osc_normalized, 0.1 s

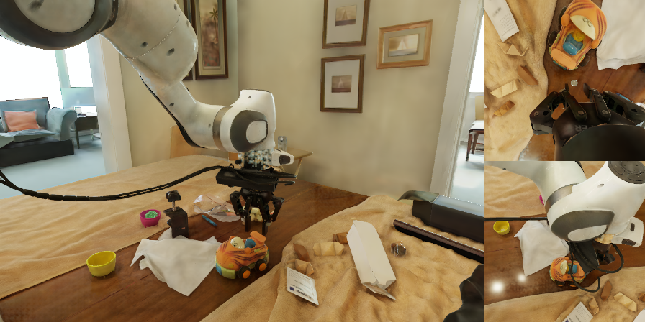R 691 60 41, 0 0 -100, -43 90 0, 42. Camera 203 -447 417, 63 73 -27, 75 -66 -1

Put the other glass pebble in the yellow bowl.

[0.001, -0.001, -0.018, 0.000, 0.000, 0.000, 0.04]
